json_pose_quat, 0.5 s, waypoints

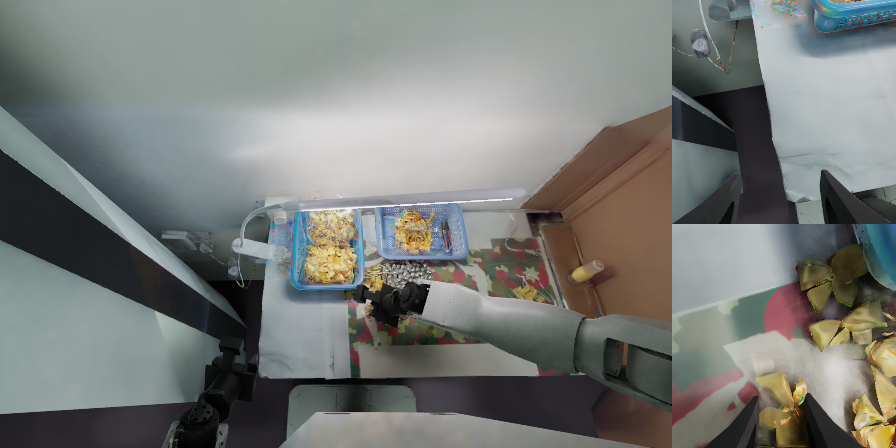R 373 -44 14, 8 41 -91, 97 -25 -2, 27. L 230 274 152, 63 -11 -77, -16 -99 0, 49. Base. Head 0 63. Camera 160 61 979, 45 0 -89, 1 -100 0
{"right": {"position": [0.373, -0.044, 0.014], "rotation": [0.140, -0.774, -0.595, -0.162], "gripper": 0.027}, "left": {"position": [0.230, 0.274, 0.152], "rotation": [0.028, 0.937, -0.078, 0.340], "gripper": 0.049}, "base": [0.000, 0.000, 0.000], "head": [0.000, 1.101]}

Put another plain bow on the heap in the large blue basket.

{"right": {"position": [0.371, -0.034, 0.033], "rotation": [0.141, -0.770, -0.597, -0.175], "gripper": 0.021}, "left": {"rotation": [0.028, 0.937, -0.078, 0.341]}, "base": [0.000, 0.000, 0.001], "head": [0.000, 1.102]}
